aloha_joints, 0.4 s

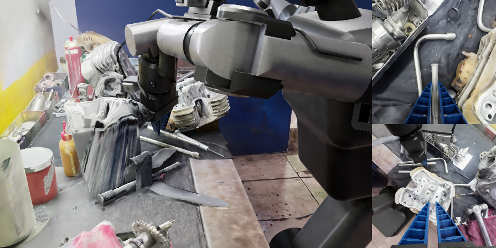R joints 58 -99 -101 -124 54 -84 85, 281 -278 199, 32 31 -90, 69 -72 0, 11. L joints -110 24 -80 -70 -70 -67 -116, 384 -141 29, 3 -33 -94, -68 -70 23, 12. Camera 401 735 432, -9 -91 -40, -100 10 0
[-1.915, 0.427, -1.393, -1.223, -1.219, -1.161, -2.017, 0.12, 1.008, -1.734, -1.767, -2.168, 0.941, -1.460, 1.480, 0.11]

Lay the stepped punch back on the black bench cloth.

[-1.905, 0.412, -1.400, -1.208, -1.226, -1.153, -2.010, 0.00, 1.008, -1.734, -1.767, -2.168, 0.941, -1.460, 1.480, 0.10]
